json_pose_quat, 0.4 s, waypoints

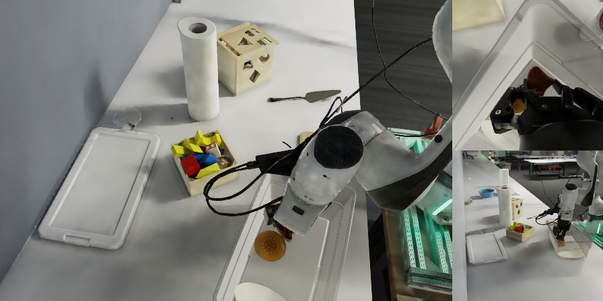R 386 204 11, 8 -16 -98, -90 -44 0, 69. Camera 458 595 725, 12 -61 -78, -98 -20 1
{"arm": {"position": [0.386, 0.204, 0.011], "rotation": [0.046, 0.845, -0.527, 0.074], "gripper": 0.069}}

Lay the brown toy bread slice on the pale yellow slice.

{"arm": {"position": [0.380, 0.208, 0.059], "rotation": [0.049, 0.835, -0.544, 0.072], "gripper": 0.043}}
